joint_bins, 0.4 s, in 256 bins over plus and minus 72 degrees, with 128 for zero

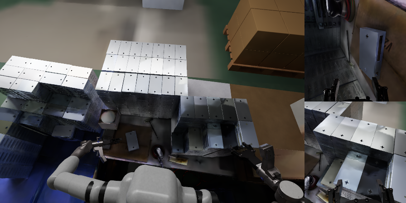R joints -73 43 110 -123 57 54 64, 257 -444 571, 76 29 -58, 37 -93 2, 70. L joints -11 62 54 -64 81 -39 50, 322 283 123, 33 -84 -44, -16 41 -90, 69. Camera 80 16 1359, 46 2 -89, 8 -100 2

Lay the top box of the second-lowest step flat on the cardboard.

done
